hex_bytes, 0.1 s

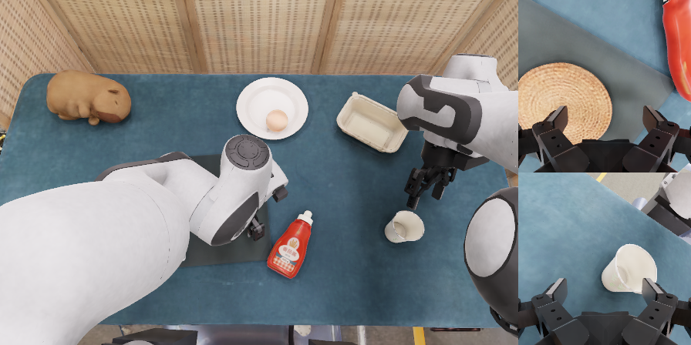R 389 776 222, -4 77 -64, -86 -35 -37, 85. L -41 806 189, -7 99 -8, 55 -3 -84, 85. Camera 876, 0 94 35, 100 0 0

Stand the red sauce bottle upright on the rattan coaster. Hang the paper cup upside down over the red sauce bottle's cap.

8057EA7FD77983E8D70008568797E87F57F3799000
